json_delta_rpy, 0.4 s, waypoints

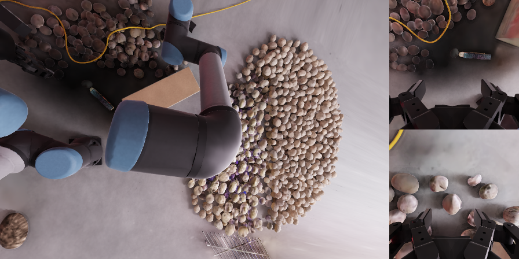R 509 -196 80, 0 0 -100, -57 -82 0, 64. L 324 226 309, 0 -1 -100, -66 -75 1, 85. Camera 153 -123 854, -5 -23 -97, 0 -97 23

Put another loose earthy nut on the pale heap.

{"right": {"position": {"x": 1.0, "y": 2.1, "z": -49.5}, "rotation": {"roll": 0.1, "pitch": 0.1, "yaw": 0.0}}, "left": {"position": {"x": 0.1, "y": 0.0, "z": 0.1}, "rotation": {"roll": -0.1, "pitch": -0.1, "yaw": 0.0}}}
